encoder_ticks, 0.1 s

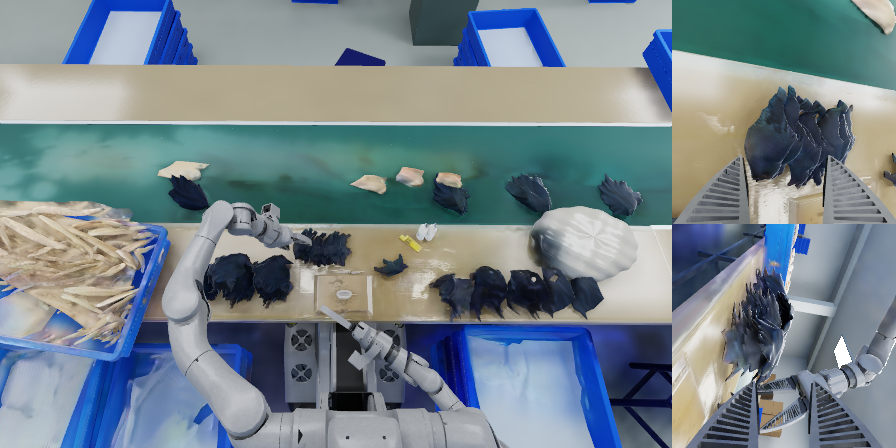R joints -115 -35 -22 -115 -91 18 -26, 340 80 121, 56 83 5, -17 5 98, 55. L joints 6 49 85 -63 -140 68 29, 585 181 96, 13 -42 -90, 2 -90 43, 83. Camera 53 55 1360, 44 -1 -90, -1 -100 1
741,1648,1793,744,1012,2249,1758,55,2120,2610,3014,1334,460,2817,2379,83

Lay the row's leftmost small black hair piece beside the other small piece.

741,1648,1793,744,1012,2249,1758,56,2104,2606,3033,1362,478,2816,2341,83
